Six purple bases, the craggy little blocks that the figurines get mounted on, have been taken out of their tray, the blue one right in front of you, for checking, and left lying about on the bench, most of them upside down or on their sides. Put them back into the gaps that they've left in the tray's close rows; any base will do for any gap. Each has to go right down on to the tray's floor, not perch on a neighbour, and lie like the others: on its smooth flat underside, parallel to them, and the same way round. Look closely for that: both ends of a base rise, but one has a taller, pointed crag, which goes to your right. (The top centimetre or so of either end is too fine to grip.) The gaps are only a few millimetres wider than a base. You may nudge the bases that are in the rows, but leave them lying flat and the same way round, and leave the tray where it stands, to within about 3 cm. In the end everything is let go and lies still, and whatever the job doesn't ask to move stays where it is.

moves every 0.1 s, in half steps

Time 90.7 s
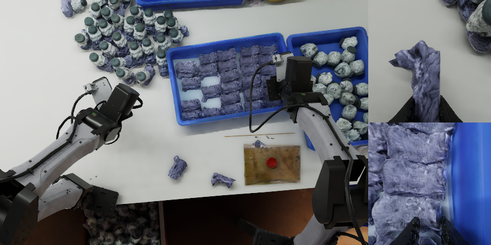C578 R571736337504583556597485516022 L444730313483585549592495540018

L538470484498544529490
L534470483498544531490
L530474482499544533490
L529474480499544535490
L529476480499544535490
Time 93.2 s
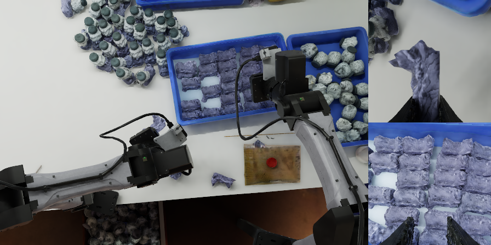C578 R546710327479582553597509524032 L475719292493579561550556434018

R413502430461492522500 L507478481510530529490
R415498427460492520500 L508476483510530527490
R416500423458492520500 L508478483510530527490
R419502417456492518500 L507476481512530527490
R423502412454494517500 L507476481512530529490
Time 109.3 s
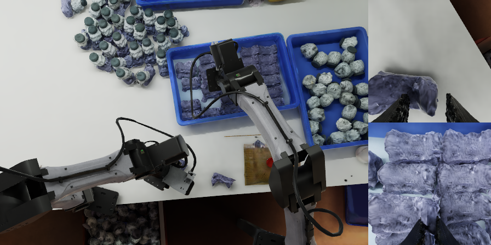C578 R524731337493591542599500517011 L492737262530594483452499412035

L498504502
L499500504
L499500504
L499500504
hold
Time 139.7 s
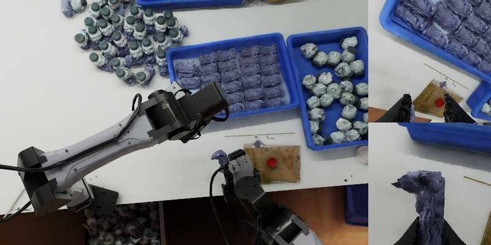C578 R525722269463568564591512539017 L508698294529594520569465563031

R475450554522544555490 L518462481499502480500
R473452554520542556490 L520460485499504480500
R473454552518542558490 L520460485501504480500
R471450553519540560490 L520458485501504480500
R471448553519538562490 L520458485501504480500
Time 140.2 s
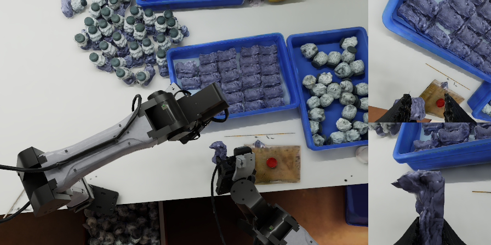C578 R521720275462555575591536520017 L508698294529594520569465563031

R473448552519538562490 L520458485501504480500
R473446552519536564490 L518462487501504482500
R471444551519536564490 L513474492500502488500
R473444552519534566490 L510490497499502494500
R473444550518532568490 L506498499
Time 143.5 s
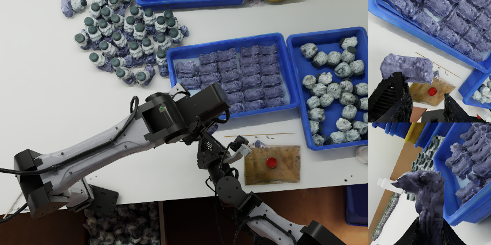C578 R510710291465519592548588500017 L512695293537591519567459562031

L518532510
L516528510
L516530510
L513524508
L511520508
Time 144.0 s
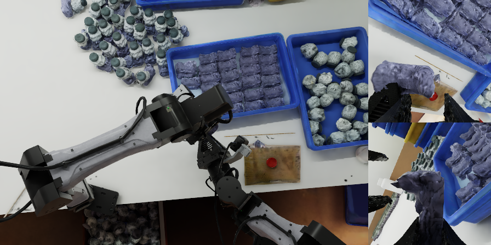C578 R510710291465519592548588500017 L514701294537591519567460562031

L509518509
L507522507
L507524507
L505524507502498500500
L505520507
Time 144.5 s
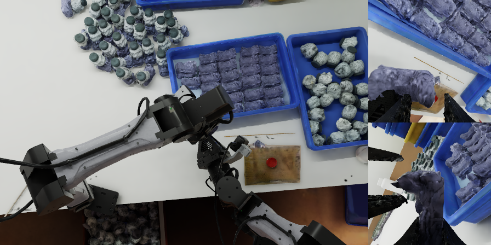C578 R510710291465519592548588500017 L515704294537591519567459562031

L503516506
L501512506
L501510506
L501508506
L501508506
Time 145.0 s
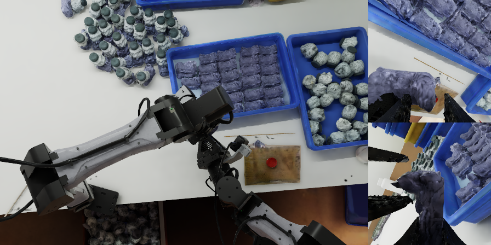C578 R510710291465519592548588500017 L515705294537591519567459562031

L501508506
L501506504
L501502504
L499502504
L499502504
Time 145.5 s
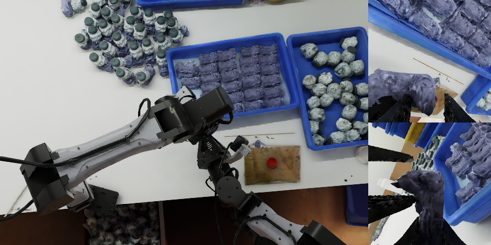C578 R510710291465519592548588500017 L516705294538590520567459562031

L499502504
L498498502
hold
hold
hold
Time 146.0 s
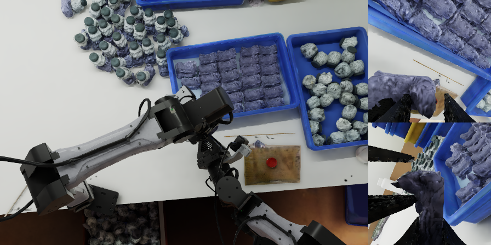C578 R510710291465519592548588500017 L516706295538590520567458562031

hold
L500498500498500502469
L500498500498500502469
L500498500498500500489
L500496500500500500491
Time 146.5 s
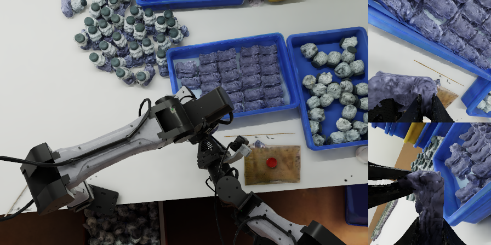C578 R510711291466519592548587500017 L516706295537591520567459562010

L500496500500500500491
L500496500500500500491
hold
hold
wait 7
R500500500500500500519
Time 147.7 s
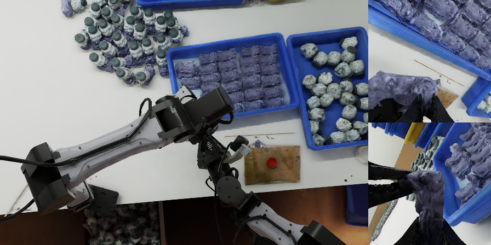C578 R510711291466519592549587500019 L515706295537591520567459562010

R500500500500500500519
R500500500500500500514
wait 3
R505500493500502500500 L497502507500502500492
R510500488 L494504515500504500492
R518498471498504498500 L486510528501508506492
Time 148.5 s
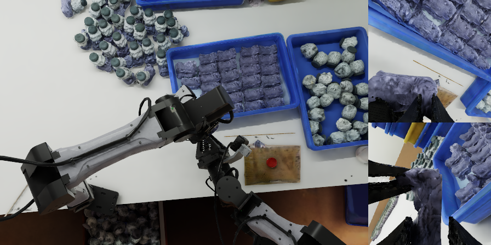C578 R510711291466519592549587500034 L516705295537591520566459562009

R524496452 L478516544503512510492
R528494443 L480522545505520521492
R531496449498504500500 L482526541508526531492
R528502468 L487528536510534539492
R523508479498504498500 L481530537510538543492
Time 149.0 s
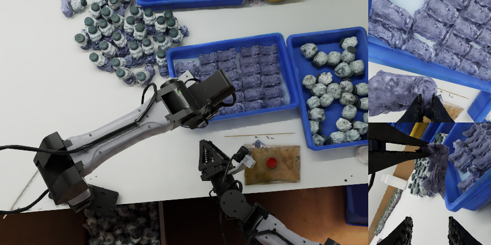C578 R511708284463518591548588502034 L514707304531593522575462555009

R518510487 L478532542510540545492
R518510487 L471534540509540547492
R517506490 L471536540507540548492
R517506490 L473534538507540548492
R517506490 L475542538506536544492
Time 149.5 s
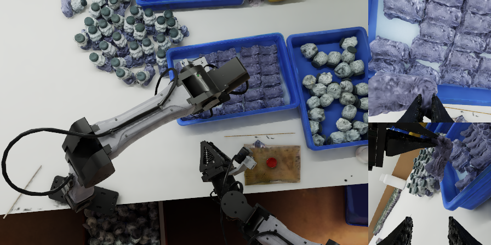C578 R512709283464519591549587502034 L514711314513596524592479532009

R513504492 L477546534504532540492
R507502495 L475540526503524532492
R504502497 L478538519501518524492
R504504499 L480534513501512518492
L483536510498510514492
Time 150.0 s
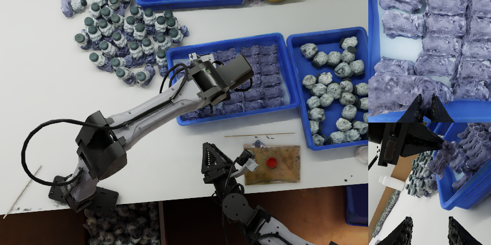C578 R514709282465519592549587501034 L513715318505596526597490520009

L485540510498508514492
L487542510498506512492
L489538510499504510492
L487538506497502510492
L482540503497502510492
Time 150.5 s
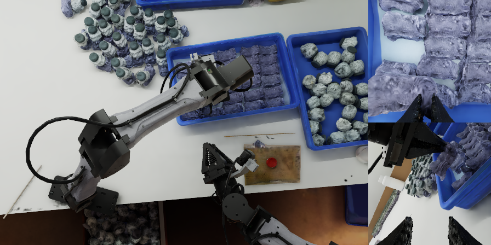C578 R514709282465519592549587501034 L513718319502597525598493519009

L482542503495502511492
L484540502497502510492
L486534504497502508492
L486532504497502508492
L486532504497502508492
L488532504497502508492
L488532504497502508492
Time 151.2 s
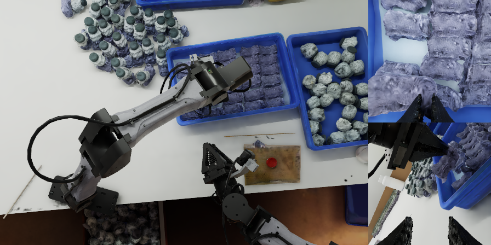C578 R514709282465519592549587501034 L512720318501597524598495518009

L488528502499500508492
L492516501
L498504502
hold
hold
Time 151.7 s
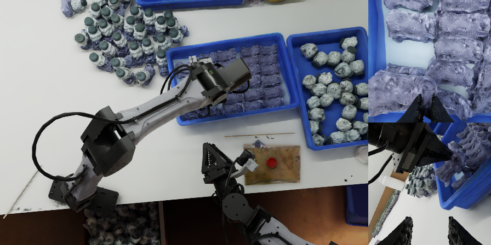C578 R514709282465519592549587501034 L511723319498597524598498518009

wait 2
L503502506498502498492
L504506512497506496492
L501512524497508494492
L498516531497508492492
L499516522495506493492
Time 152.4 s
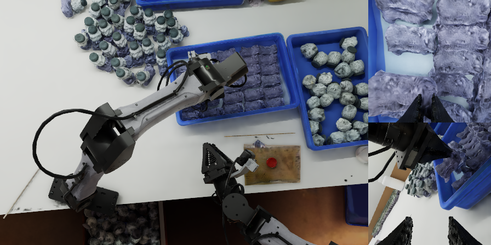C578 R514709282465519592549587501034 L510724323498597525599497517009

L500522512493506495492
L503522504491506495492
L504522501491506495492
L502520500491504495492
L502520500491502495492
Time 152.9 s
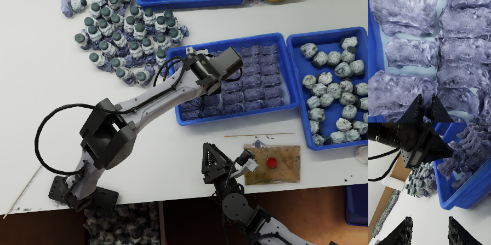C578 R514709282465519592549587501034 L508727327499597525599497515009

L501520496489502495492
L503520493490502497492
L503518492492502497492
L505514489492502497492
L507508489493502495492
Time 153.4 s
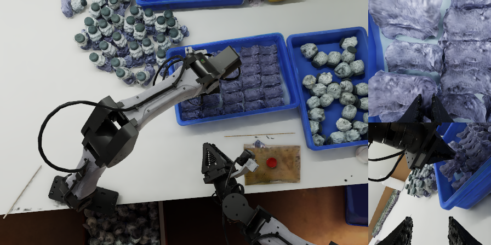C578 R514709282465519592549587501034 L507729328498597524599499515009

L507506489493502495492
L507506489493500495492
L505506489491500495492
L505506489491500495492
L505506489493500497492
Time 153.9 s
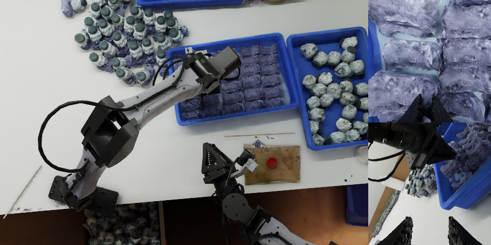C578 R514709282465519592549587501034 L508729327499597522599498514009

L503504492
L501504494
L499502496
hold
hold
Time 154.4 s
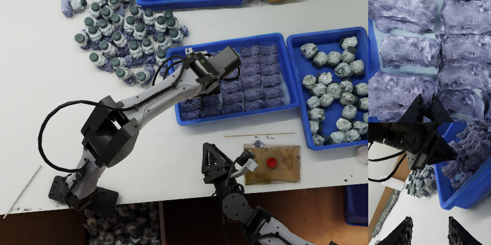C578 R514709282465519592549587501034 L508730326500598521599497514009

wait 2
L500510498498500502492
L499520496496500503492
L497528496495500505492
L497528496495500505492
L498520498
L500514500498500502492
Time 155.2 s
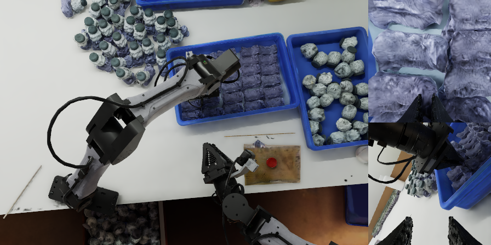C578 R514709282465519592549587501034 L507735325497598517599501514009

L500512500
L500514500498500502492
L500514500
L502512502
L502508502
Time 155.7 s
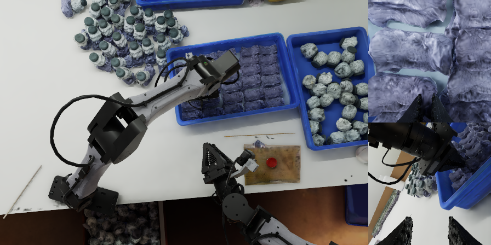C578 R514709282465519592549587501034 L507737325495599516599502514010

L502508502
L500508502
L500508500
L500508500
L500508500
L500508500
L500508500
L500508500
L500508500
L500508500
L500506500498500502514
L500506500498500502514
L500506500498500502511
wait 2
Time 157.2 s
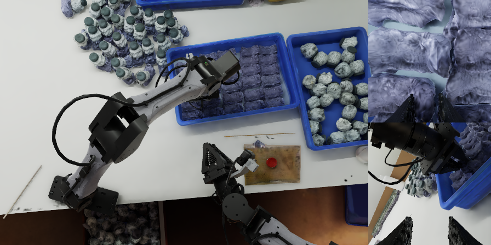C578 R514709282465519592549587501034 L507738325496599516599502514022

hold
L501488504502500498500
L503476506503500495500
L505446507509500491500
L507416509512500486500
L507396507514500484500
L505374507516500482500
L500340502517500479500
L498354500516500482500
L493340497514500484500
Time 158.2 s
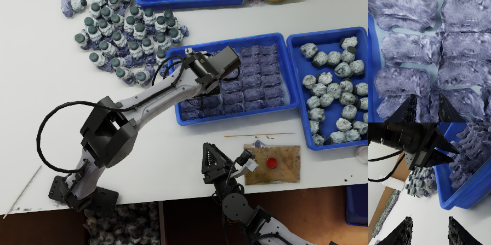C578 R514709282465519592549587501034 L508729326501598520599497514022

L491336495514500484500
L489360493512500486500
L484348488514500484500
L484362490514500484500
L491368493516500482500
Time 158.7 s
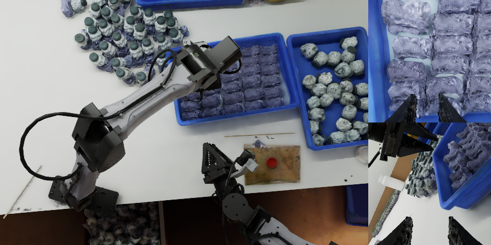C578 R514709282465519592549587501034 L508714326506597524599491514022

L491388493514500484500
L491406493510500486500
L491416493508500489500
L491420493508500489500
L491422493508500489500
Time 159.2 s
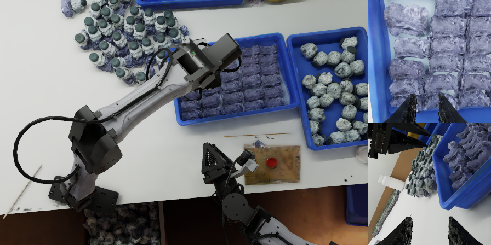C578 R514709282465519592549587501034 L508710326507596526598489514022

L491424493508500489500
L493428495508500489500
L495442497509500491500
L498468498505500495500
L498494498
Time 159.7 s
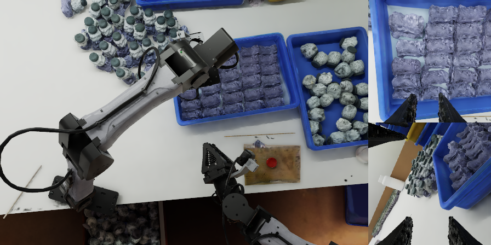C578 R514709282465519592549587501034 L507700326513595530598483513022

L500510500
L502510502
L502510502
L502510502
L502510502
L502510502
L502510502
L500510502
L500510502
L498510500
L500510500
L498510500
L498510500
L498508500
L498506500
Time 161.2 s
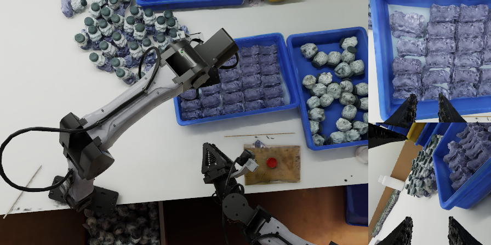C578 R514709282465519592549587501034 L507700325512595530598484513022

L498504500
hold
hold
hold
hold
